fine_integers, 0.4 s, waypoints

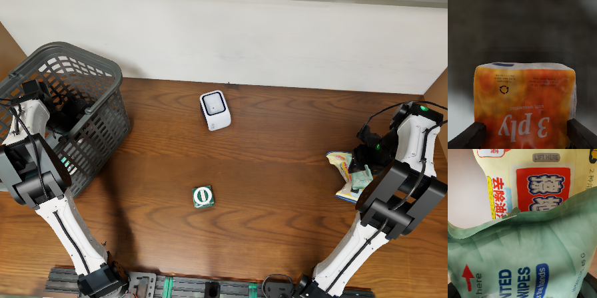R 353 -430 105, -11 15 -98, 0 -99 -15, 59. L 455 492 64, 30 -1 -96, -29 -95 -8, 46. Camera 1 -30 847, 48 2 -88, 7 -100 1
35333,-43034,10519,-29886,-65,1702,5898,45543,49158,6405,-30369,4654,-4628,4563

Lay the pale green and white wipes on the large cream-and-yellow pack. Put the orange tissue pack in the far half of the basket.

34671,-43088,8966,-29588,-89,1915,4836,46505,48402,5065,-30484,5314,-5332,3526
